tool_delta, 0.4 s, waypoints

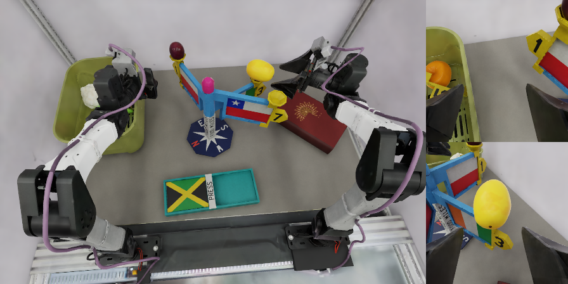R 211 549 518, -91 -1 42, 42 0 91, 83. L -245 585 527, 14 26 95, 99 -3 -13, 88. Camera 816, -1 89 45, 100 1 0

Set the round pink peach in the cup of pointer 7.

R500500500500500500501 L454372445555476489501
